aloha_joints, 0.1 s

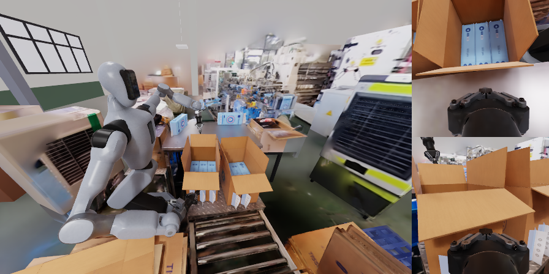R joints -72 47 13 89 31 15 -47, 418 -135 -61, 52 83 -18, 85 -53 1, 0. L joints 85 22 -30 -89 -42 -16 60, 422 409 101, 10 -43 -90, -99 5 -14, 0. Camera 440 -743 682, 3 88 -47, 100 -3 0
[1.480, 0.384, -0.524, -1.552, -0.736, -0.276, 1.043, 0.00, -1.256, 0.826, 0.235, 1.552, 0.544, 0.270, -0.817, 0.00]

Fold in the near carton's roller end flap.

[1.474, 0.382, -0.522, -1.553, -0.734, -0.275, 1.041, 0.00, -1.271, 0.825, 0.240, 1.554, 0.554, 0.275, -0.810, 0.00]
